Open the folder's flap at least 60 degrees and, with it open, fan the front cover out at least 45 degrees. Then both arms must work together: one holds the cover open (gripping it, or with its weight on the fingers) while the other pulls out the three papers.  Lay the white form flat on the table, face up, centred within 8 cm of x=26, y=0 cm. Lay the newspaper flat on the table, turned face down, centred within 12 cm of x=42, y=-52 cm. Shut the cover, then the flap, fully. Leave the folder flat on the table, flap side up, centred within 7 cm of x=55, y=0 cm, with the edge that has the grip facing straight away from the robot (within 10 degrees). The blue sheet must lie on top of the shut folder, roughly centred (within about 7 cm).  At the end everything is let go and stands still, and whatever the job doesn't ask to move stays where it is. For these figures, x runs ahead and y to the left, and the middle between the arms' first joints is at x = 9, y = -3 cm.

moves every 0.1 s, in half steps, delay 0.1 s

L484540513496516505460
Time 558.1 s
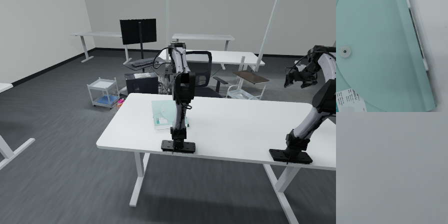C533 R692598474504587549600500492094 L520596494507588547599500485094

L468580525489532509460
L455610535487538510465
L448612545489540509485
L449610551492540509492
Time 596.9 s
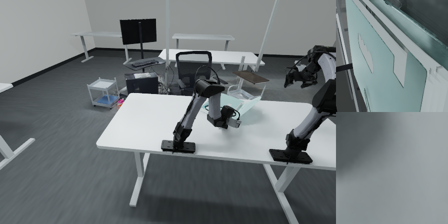C533 R692598474504587549600500492094 L612662487552535578474594476093

L507478504504500493500
L506480505504498493500
L506480505504498493500
L503482505504498493500
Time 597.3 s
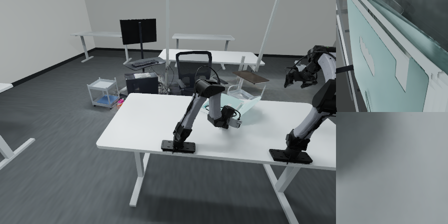C533 R692598474504587549600500492094 L613662487552534578475594476093

L502486504502498494500
L500488503
L499492502
L497492503
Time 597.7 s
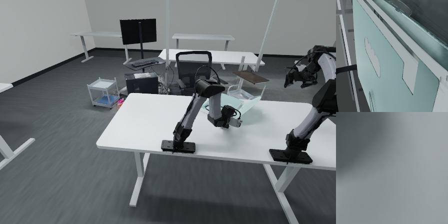C533 R692598474504587549600500492094 L613661487552532579477594476093

L499494502
L499494502
L499496502
L499496502
L500496500
L500496500
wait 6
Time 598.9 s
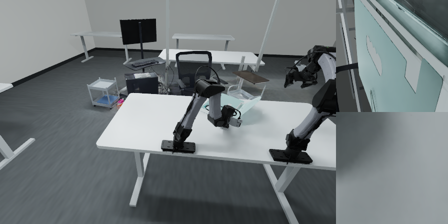C533 R692598474504587549600500492094 L613660487552532579478595477093

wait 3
L503502503
L505500507
L509500511
L510502513
L510506513
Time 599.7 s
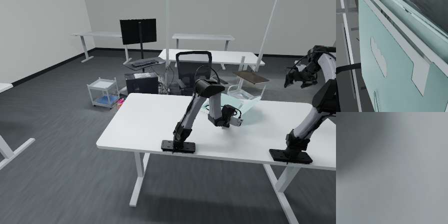C533 R692598474504587549600500492094 L615658488553530579480595477093

L510514513
L510518513498502506500
L505524515498502509500
L504532517497502510500
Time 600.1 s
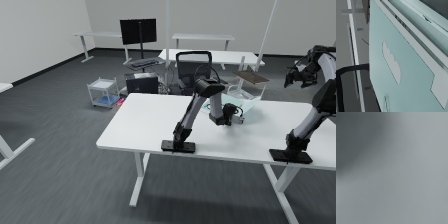C533 R692598474504587549600500492094 L617655489554527580483596479093

L503536518495502512500
L502540513494504513500
L499546507494504516500
L495552503493504518500
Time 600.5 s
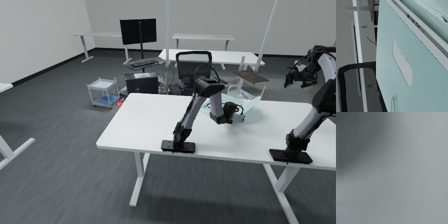C533 R692598474504587549600500492094 L618653491553525581485597479093

L496552502493504518500
L496552502494504516500
L496550502494504516500
L496544502496504515500
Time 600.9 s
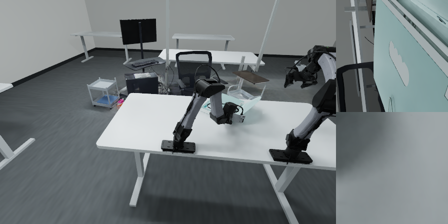C533 R692598474504587549600500492094 L618656492553527580483596479093

L494532500495504512500
L493532499495502512500
L490532497495502512500
L490530497495500512500
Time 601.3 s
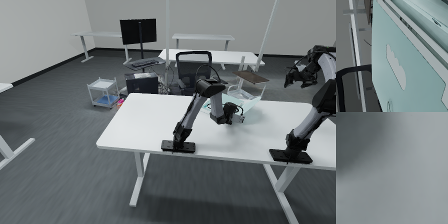C533 R692598474504587549600500492094 L619656492554527580482596479093

L490530497494500510500
L490530497495500509500
L490526497495500509500
L490526497495500509500
L490528497495500509500
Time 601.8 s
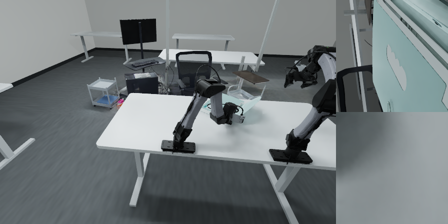C533 R692598474504587549600500492094 L619656492554527580483596479093

L490528497495500509500
L490526497495500509500
L490528497495500509500
L490528497495500509500
L490528497495500509500
L490528497495500509500
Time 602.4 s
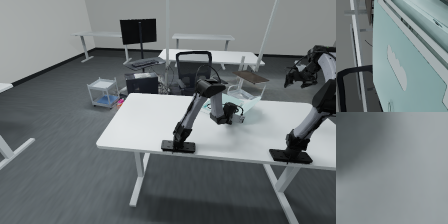C533 R692598474504587549600500492094 L619656492554526580483596480093

L485510490495498509500
L482492484495498509500
L471494473494498510500
L460494464495498509500
L458498457496500505500
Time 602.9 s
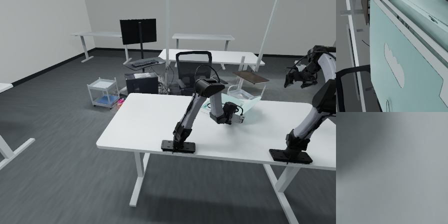C533 R692598474504587549600500492094 L616656491553530579479595478093

L461502456
L478502468
L504476485506498484500
L512474495507498482500
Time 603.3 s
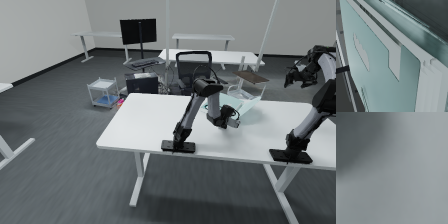C533 R692598474504587549600500492094 L610663487551538577470592475093

L516476500507498482500
L519476506506498484500
L521476510503498487500
L519476506505498488500
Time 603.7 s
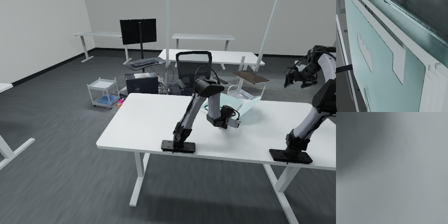C533 R692598474504587549600500492094 L612662488551535578474593476093

L516478500503498490500
L511478499503498490500
L511478499503500490500
L511478499503500490500
L511478499503500490500
L510478498503500490500
L508478499502498491500
L507478501502498491500
L509480502502498491500
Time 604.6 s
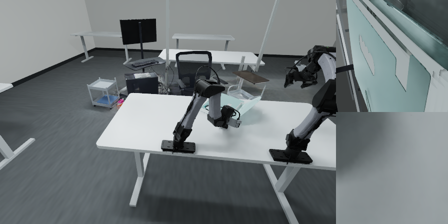C533 R692598474504587549600500492094 L612662488551534579474594476093

L509480502502500491500
L507480501504500493500
L504482501502500494500
L504482501502500494500
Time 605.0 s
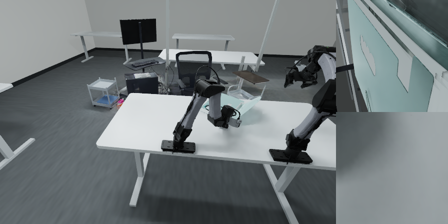C533 R692598474504587549600500492094 L613662488552534579476594476093

L504484501502500494500
L504484501502500494500
L504484501
L504488501
L503490500
L503490500
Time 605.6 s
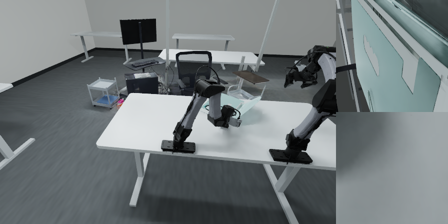C533 R692598474504587549600500492094 L613661489552533579477594476093

L500492500
L500494500
L500496500
hold
